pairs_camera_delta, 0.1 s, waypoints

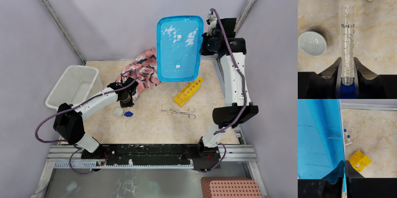R 282 -258 713, -6 -42 91, 100 -6 4, 2. L -132 44 859, -2 16 99, 99 -11 4, 19. Camera 859, -3 -48 -87

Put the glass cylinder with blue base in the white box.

R: position x=+0 y=+1 z=+2 rotation rx=-0.1 ry=+0.1 rz=-0.2 grip=-2 | L: position x=-38 y=-39 z=-59 rotation rx=+0.1 ry=+0.6 rz=+1.9 grip=-19
